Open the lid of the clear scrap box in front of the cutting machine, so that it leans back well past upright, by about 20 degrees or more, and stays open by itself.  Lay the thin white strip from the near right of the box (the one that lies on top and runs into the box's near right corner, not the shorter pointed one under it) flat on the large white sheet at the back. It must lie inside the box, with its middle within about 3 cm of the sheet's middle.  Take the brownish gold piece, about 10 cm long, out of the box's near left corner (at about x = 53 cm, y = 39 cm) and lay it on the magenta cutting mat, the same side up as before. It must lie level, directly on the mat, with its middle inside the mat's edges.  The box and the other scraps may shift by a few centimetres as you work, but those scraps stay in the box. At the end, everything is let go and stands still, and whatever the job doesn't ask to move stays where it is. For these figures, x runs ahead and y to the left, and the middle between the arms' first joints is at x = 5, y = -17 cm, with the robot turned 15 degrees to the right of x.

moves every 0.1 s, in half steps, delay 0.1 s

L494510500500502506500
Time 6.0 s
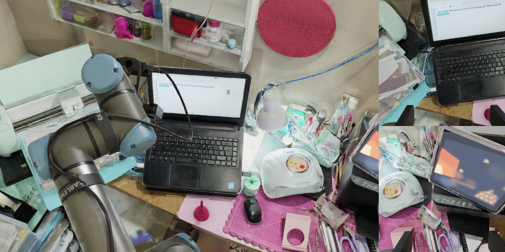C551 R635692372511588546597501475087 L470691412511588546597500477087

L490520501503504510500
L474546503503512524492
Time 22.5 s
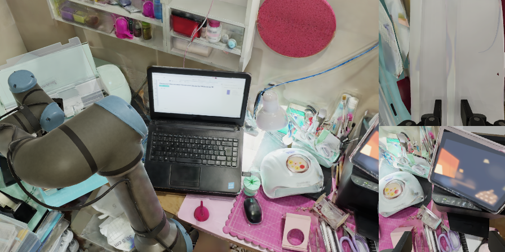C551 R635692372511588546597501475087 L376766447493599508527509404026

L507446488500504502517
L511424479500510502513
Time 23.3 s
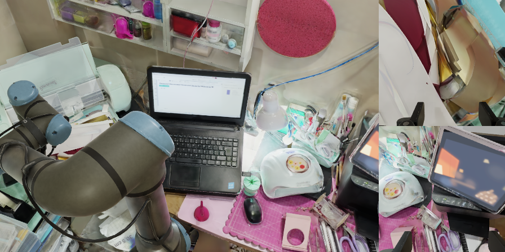C551 R635692372511588546597501475087 L386757425492599508483507402066

L523502451498530502509
L516500467498520502500
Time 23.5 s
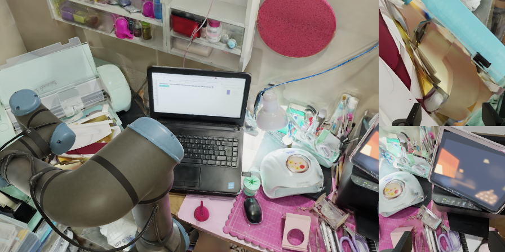C551 R635692372511588546597501475087 L389758420492599508472505404073

L507500486500508502500
L502498494
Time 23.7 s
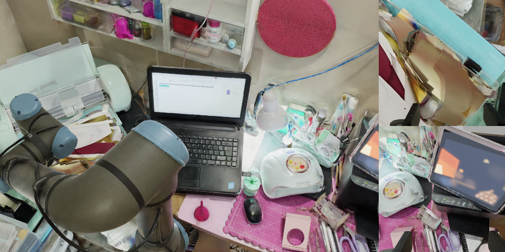C551 R635692372511588546597501475087 L391758416492599508465504407076

hold
hold
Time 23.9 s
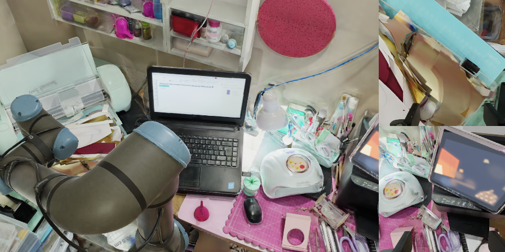C551 R635692372511588546597501475087 L391758416492599508464504407076

hold
L498512500500502500500
L496524500500504500500
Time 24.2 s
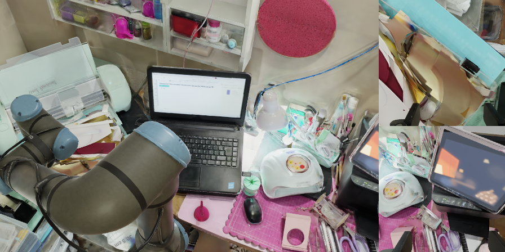C551 R635692372511588546597501475087 L391758416492599508464505407076

L494556500500506500500
L494574500500506500500
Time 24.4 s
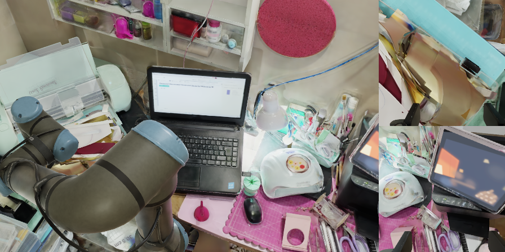C551 R635692372511588546597501475087 L390760416492599508463505407076

L496570502
L498548502
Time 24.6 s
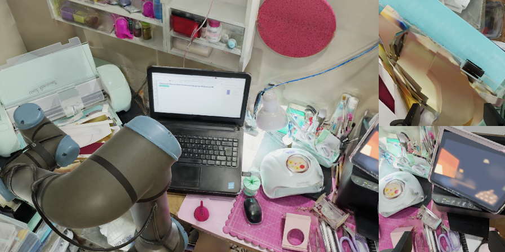C551 R635692372511588546597501475087 L390768416492599508461505408076

L498528502
L500522500
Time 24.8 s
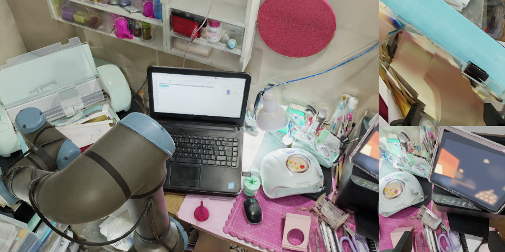C551 R635692372511588546597501475087 L389771416492599508460505408076

L500516500
L500514500
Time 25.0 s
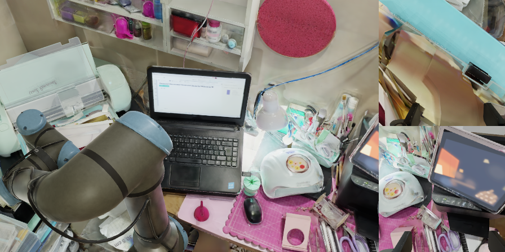C551 R635692372511588546597501475087 L389773416492599508460505408076

L500510500
L500506500
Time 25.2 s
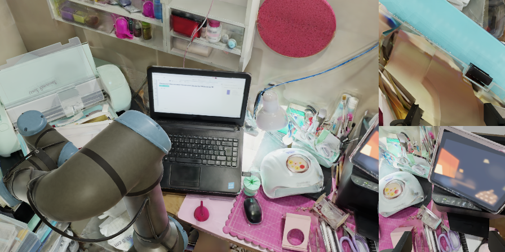C551 R635692372511588546597501475087 L389774416492599508460505408076

L500504500500500500460
L500504500500500500460
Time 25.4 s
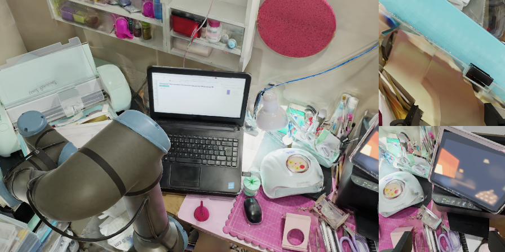C551 R635692372511588546597501475087 L389774416492599508460505408075

L500502500500500500460
L502500500500500500460
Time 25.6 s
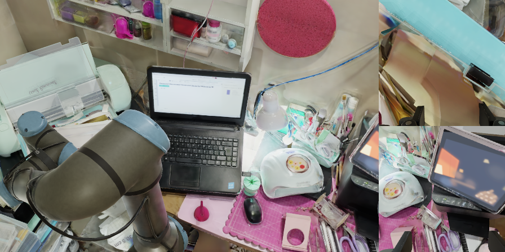C551 R635692372511588546597501475087 L389774416492599509460505408063

L502500500500500498460
L500500500500500500460
